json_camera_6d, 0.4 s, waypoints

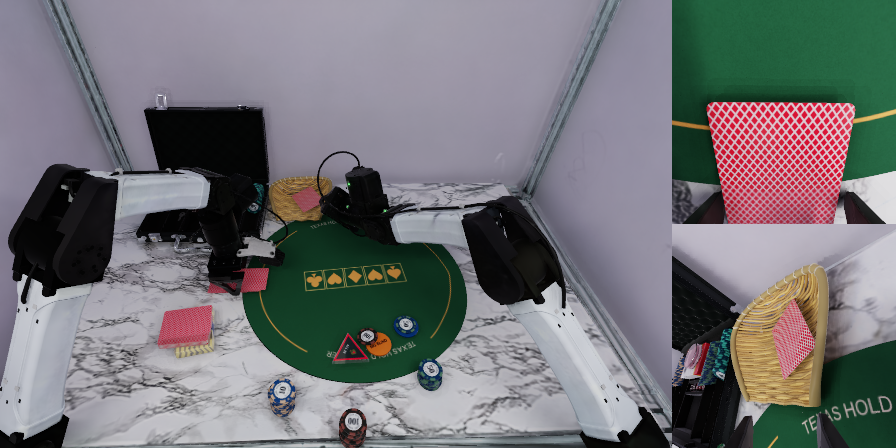R -17 -49 915, -50 -21 84, 72 45 54, 35. L -216 119 819, 6 76 65, 3 65 -76, 70. Camera 637, 1 -76 -65
{"right": {"position": [-0.017, -0.049, 0.915], "rotation": [0.490, -0.869, 0.075, 0.715, 0.449, 0.535], "gripper": 0.035}, "left": {"position": [-0.216, 0.119, 0.819], "rotation": [0.998, -0.061, -0.017, 0.026, 0.649, -0.760], "gripper": 0.070}}

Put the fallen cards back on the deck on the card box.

{"right": {"position": [-0.017, -0.049, 0.915], "rotation": [0.490, -0.869, 0.074, 0.715, 0.449, 0.535], "gripper": 0.036}, "left": {"position": [-0.216, 0.108, 0.812], "rotation": [0.998, -0.061, -0.018, 0.026, 0.656, -0.754], "gripper": 0.057}}
